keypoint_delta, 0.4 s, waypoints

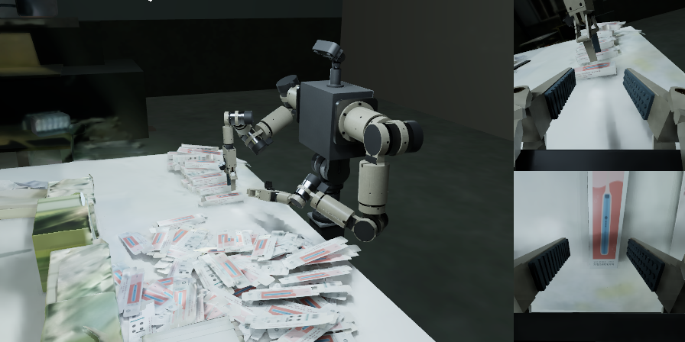R -114 783 1944, 4 100 -2, -30 3 95, 62. L -8 742 1779, -49 24 84, 87 25 43, 53. Camera 861, 0 34 94, 100 0 0

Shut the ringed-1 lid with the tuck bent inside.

R493498491482500502483500484 L500500500504501502496499498
